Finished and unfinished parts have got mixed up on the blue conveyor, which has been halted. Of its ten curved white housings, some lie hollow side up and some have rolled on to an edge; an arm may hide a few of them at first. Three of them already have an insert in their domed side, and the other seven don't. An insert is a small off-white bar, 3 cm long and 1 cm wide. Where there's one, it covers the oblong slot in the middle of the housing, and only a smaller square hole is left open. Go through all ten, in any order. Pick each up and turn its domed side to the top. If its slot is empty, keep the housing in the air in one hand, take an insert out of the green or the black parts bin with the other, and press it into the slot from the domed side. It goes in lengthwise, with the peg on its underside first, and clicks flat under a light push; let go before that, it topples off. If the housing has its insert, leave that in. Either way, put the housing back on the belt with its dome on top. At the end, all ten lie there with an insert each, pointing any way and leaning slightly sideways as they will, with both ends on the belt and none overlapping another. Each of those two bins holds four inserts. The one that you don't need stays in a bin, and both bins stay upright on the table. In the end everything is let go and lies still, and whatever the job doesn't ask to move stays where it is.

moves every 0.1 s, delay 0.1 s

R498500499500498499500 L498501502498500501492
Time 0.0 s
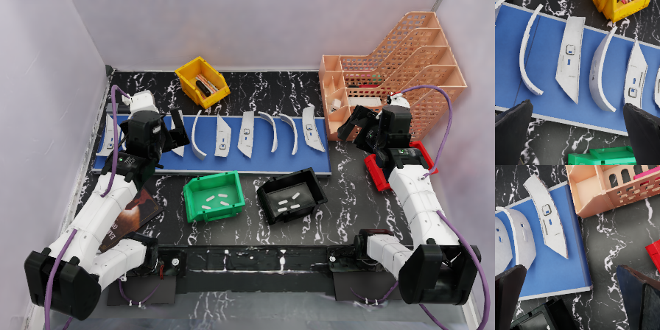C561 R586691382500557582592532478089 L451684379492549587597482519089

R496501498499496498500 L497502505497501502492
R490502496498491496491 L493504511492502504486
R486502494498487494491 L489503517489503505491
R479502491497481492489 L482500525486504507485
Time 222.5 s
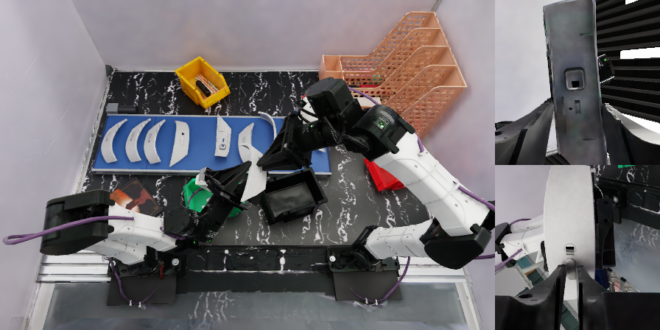C561 R515650334425565513563576482009 L513651334553460575433426509047

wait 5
R500501500500500500514
R500501500500500500508
R500501500500500500507
L502500499
R499499502 L503500497501503501490
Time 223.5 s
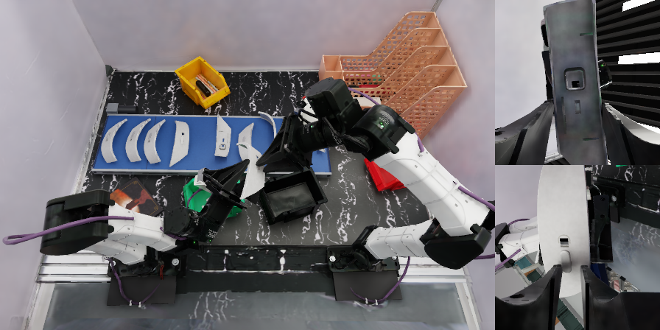C561 R515650334426566512564575481017 L512652335551461577432427508047

R499499502 L503500497501503501490
R499499501 L503500497501503501490
R506493505503501500500 L503500497501503501490
R513488508504502498500 L503502497
R517488515507506496500 L502502497
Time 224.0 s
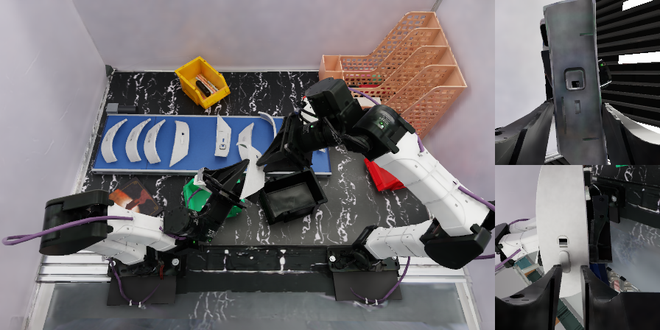C561 R516650335426566513563575481017 L512652335551461577432427508047

R517493519509508492500 L502502498
R506500522511512492500 L501502499
R496501525512515493500
R497506522511514492500
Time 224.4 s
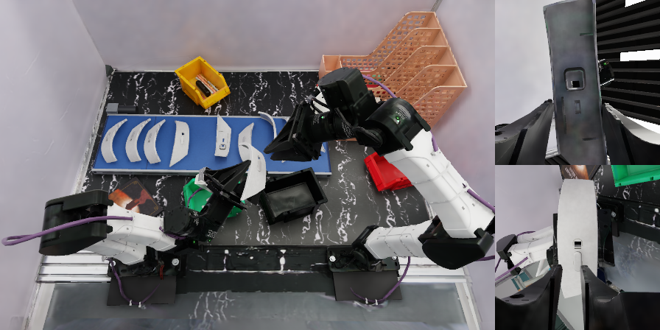C561 R519645339428566523563575483017 L512652334553461575433426509047

R499509517509512492500
R502507514507509494540
R502504511505507496540
R500503507503504498540
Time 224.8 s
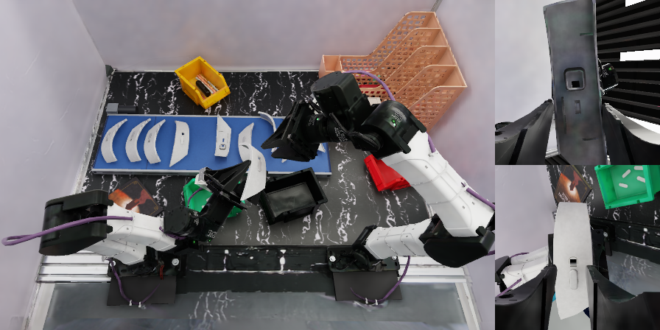C561 R519647343437569536568571482041 L512652334553461575433427509047

R499502504502503499525
R498501502501502500520
R498501502501501500509
R498501502
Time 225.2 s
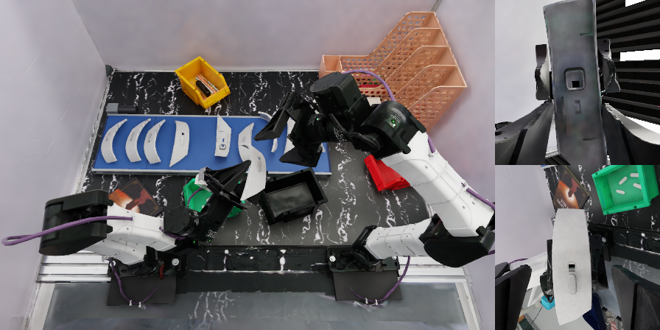C561 R520648344439569539568571482079 L512652334553461575433427509047

R498501502
R499502501
R499503500
R500503500
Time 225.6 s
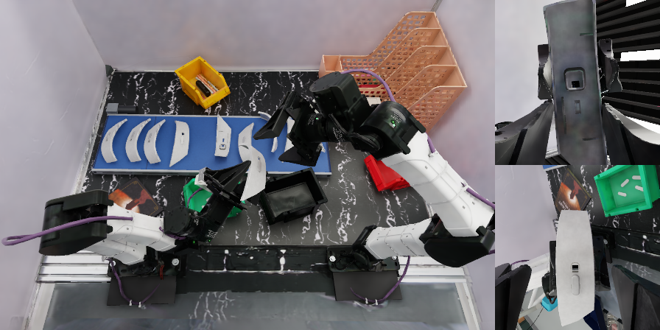C561 R519647344439568540568571482079 L512652334553461575433426509047

R495507501499501499500
R491511503500503500500
R487515502
R487515502
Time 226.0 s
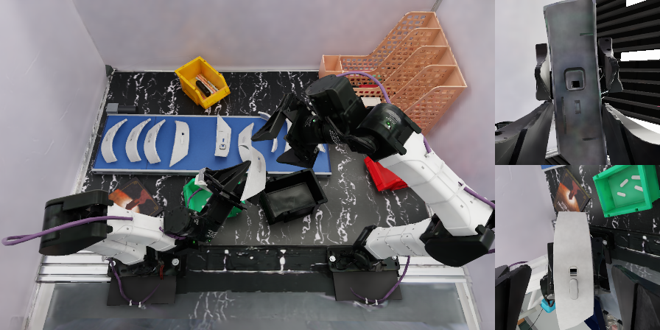C561 R518650344439569540568571481079 L512652334553461575433426509047

R488509502501502500500
R490504503
R491504503
R493507504
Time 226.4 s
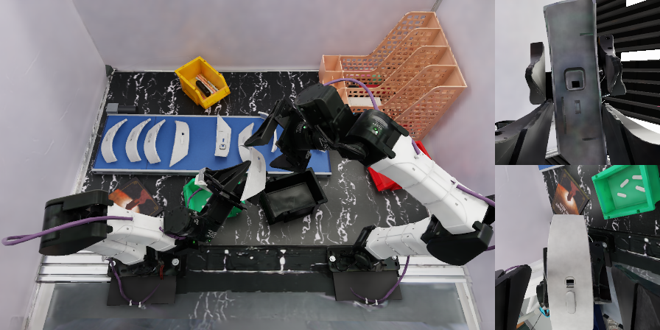C561 R514653344440569541568571481079 L512652334553461575433426509047

R494506500499500500500
R495503497499499500500
R496501495499498500500
R497501497
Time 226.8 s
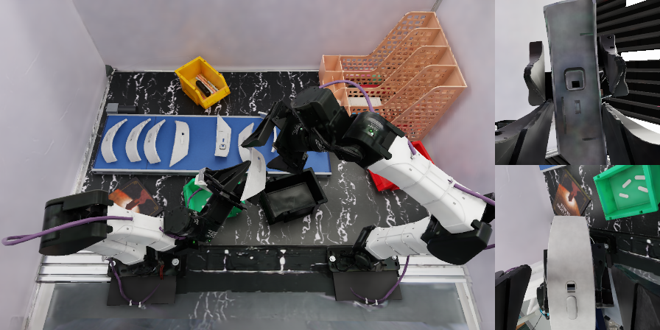C561 R513654343439568541568571481079 L512652334553461575433426509047

R498501499
hold
hold
R499501500499499500460
R499501500499499500460
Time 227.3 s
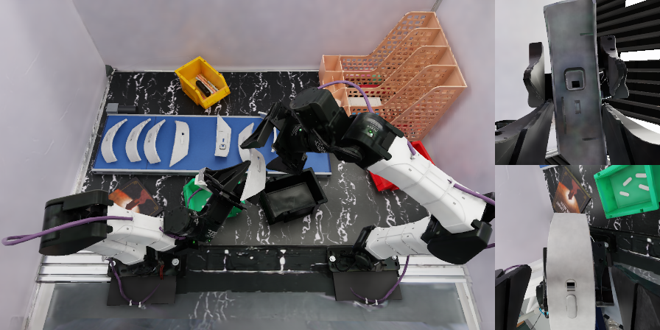C561 R513654343439569540568571482074 L512652334553461575433426509047

R499500499500499500460
R500500500500500500460
R500500500500500500460
R500500500500500500460
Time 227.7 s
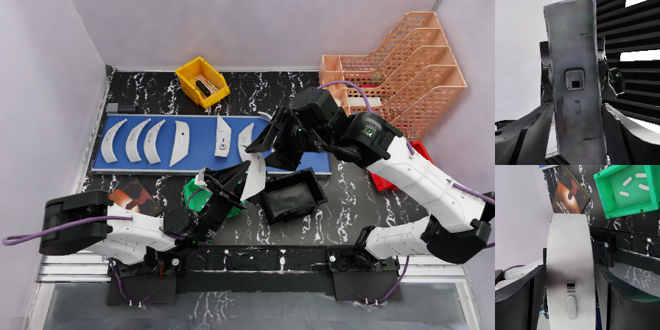C561 R512654343439569540568571482046 L512652334553461575433426509047

hold
hold
L500500500500500500519
L500500500500500500519
L500500500500500500518
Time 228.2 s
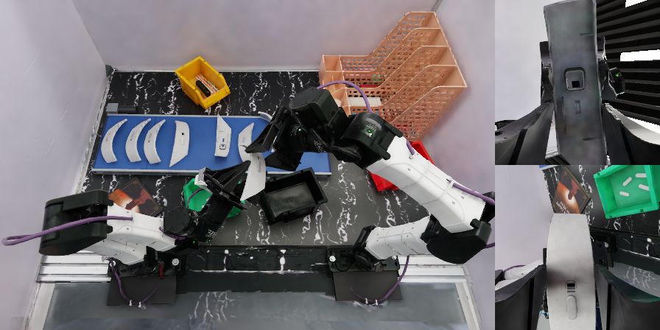C561 R512654343439569540568571482046 L512652334553461575433426509055

hold
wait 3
L497504499500499501500
L493507498499497502500
L487513494499498503500
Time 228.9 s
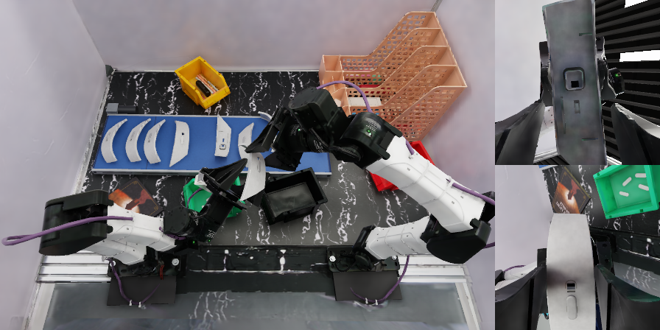C561 R512655343439569540568571482046 L512652334553461575433427509065

L482515490500499503500
R503497499500498500490 L483513482504503505500
R505494499499497501490 L488509478508507507500
R510491503500497500490 L495507483512506512500
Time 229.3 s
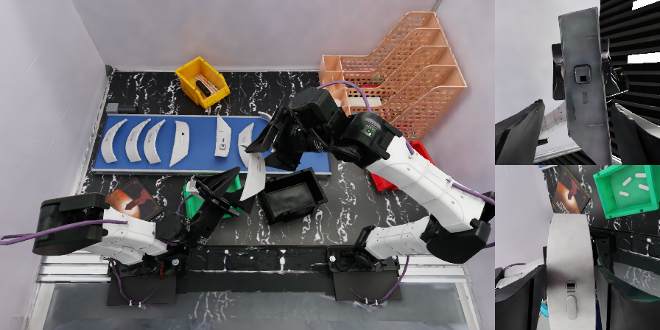C561 R512654343439569539568571482046 L507658332554464576437423509065

R514487506501497500490 L502507488514505517500
R513489518503497498490 L511512490514505522500
R510494526504496497490 L515518491513505526500
R502506534504496495490 L518523490513506527500
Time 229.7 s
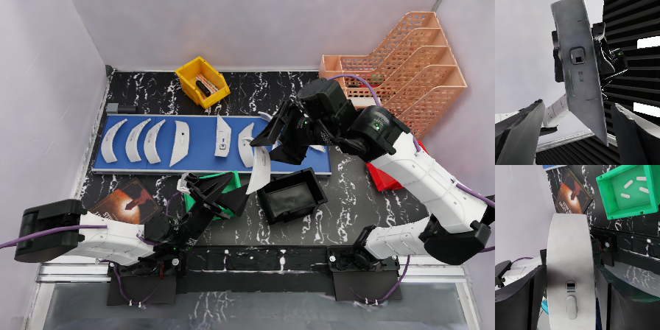C561 R515651347438568540567572483046 L504658329559462571444417502065

R497515537504495494490 L520525490512506527500
R493515535505494495490 L520524491512506526500
R490513536507495496490 L519522491511507524500
R488510538510497497490 L515516491511507522500
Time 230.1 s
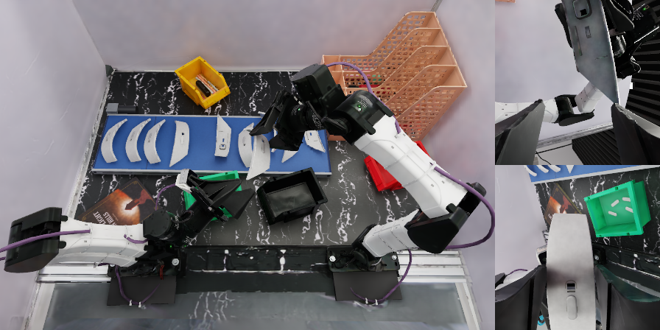C561 R515657356443572539572567483046 L506662328567467566460409496065

R486510540511498497490 L513511491511507520500
R490505532509499499490 L512506492509506515500
R489507534510500498490 L511504493509506515500
R488508536511500498490 L511504493509506515500
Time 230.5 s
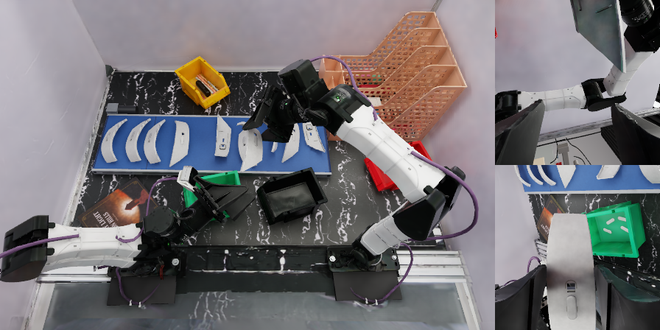C561 R511664366445573540576564488046 L509667327576476560478403489065

R485513540511500497490 L509502493510506516500
R481518542511500496490 L507499493511507516500
R478518542512500496490 L507501493511507517500
R477515540513500497490 L506503494511507518500
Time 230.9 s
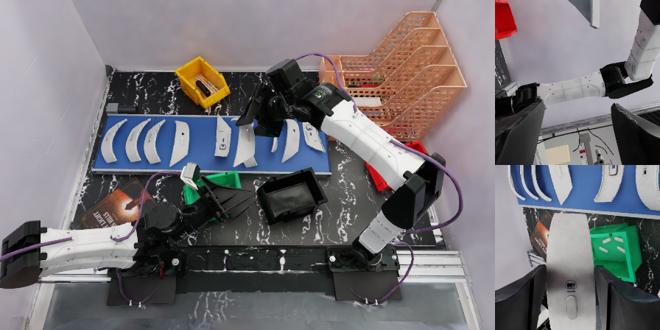C561 R506672375448573543579561492046 L510670326581483556491402482065

R475513539514501498490 L506504492511507518500
R472513537513501498490 L505504493511507518500
R469513534513501498490 L504502493511507517500
R467513533513500498490 L503501494511507517500
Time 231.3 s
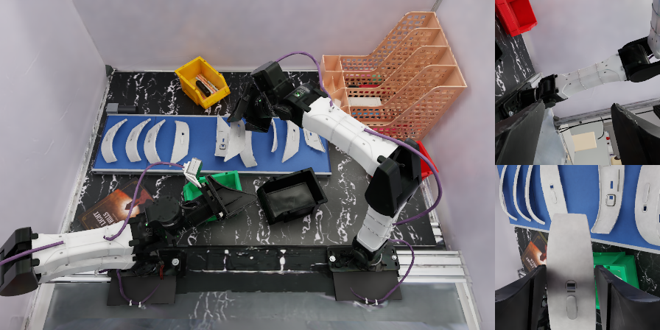C561 R500681385451572549581558495046 L511672325586492551507404474065

R467513532513501498490 L501501494511508517500
R467512532513501499490 L500500494511508517500
R467512532514502498490 L499500494510508517500
R467513531515502497490 L499500494510508517500
